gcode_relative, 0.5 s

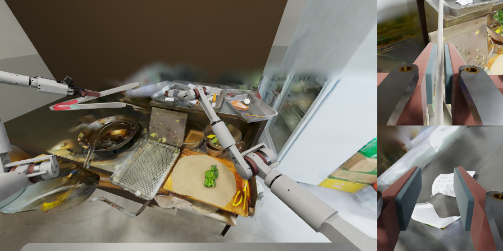R 878 118 431, 83 41 -37, 28 -89 -35, 30. L 713 462 513, 60 -62 -50, -72 -69 -1, 7. Base. Head 0 38. Camera 112 -1 787, 78 0 -62, 0 -100 0

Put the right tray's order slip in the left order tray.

T1 G91 G1 X-5.3 Y-4.2 Z15.4 A-0.5 B0.1 C0.0 S34.6
T2 G91 G1 X0.0 Y0.0 Z0.0 A0.0 B0.0 C0.0 S0.0
